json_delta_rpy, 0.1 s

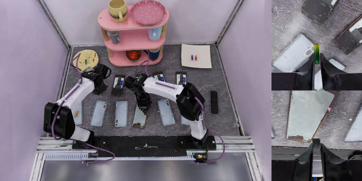R 177 -13 77, -2 -4 -100, 17 -99 3, 13. L 283 251 110, 35 29 -89, 64 -77 0, 9. Camera -166 -2 989, 46 4 -89, 0 -100 -4

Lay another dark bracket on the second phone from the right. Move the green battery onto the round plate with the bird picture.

{"right": {"position": {"x": 6.4, "y": -3.1, "z": -0.3}, "rotation": {"roll": -0.1, "pitch": -0.1, "yaw": 0.1}, "grip": 0.00}, "left": {"position": {"x": 8.2, "y": 0.5, "z": 1.4}, "rotation": {"roll": 0.0, "pitch": 0.1, "yaw": -0.9}, "grip": 0.00}}
